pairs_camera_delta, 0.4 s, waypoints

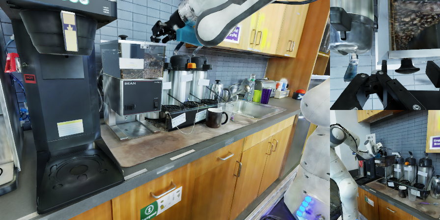R -30 -304 716, -64 20 75, -74 11 -66, 61. Camera 350, 4 -96 -28

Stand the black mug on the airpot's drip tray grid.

position x=+62 y=+15 z=-23 rotation rx=-1.9 ry=+2.6 rz=-2.8 grip=-5
